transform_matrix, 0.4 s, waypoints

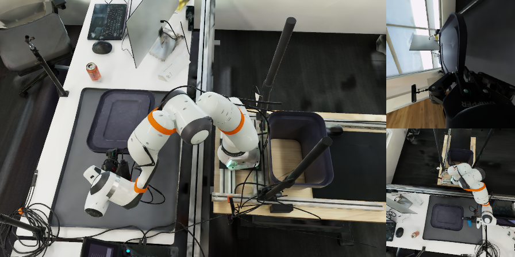R 548 101 218, 2 -91 -42, -2 42 -91, 19. Camera 152 607 1468, 3 -46 -89, -100 -7 0
matrix: -1.000 -0.020 0.018 0.548 -0.025 0.419 -0.908 0.101 0.011 -0.908 -0.419 0.218; gripper: 0.019

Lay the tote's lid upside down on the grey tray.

matrix: -1.000 -0.015 0.020 0.568 -0.024 0.389 -0.921 0.031 0.006 -0.921 -0.390 0.105; gripper: 0.000
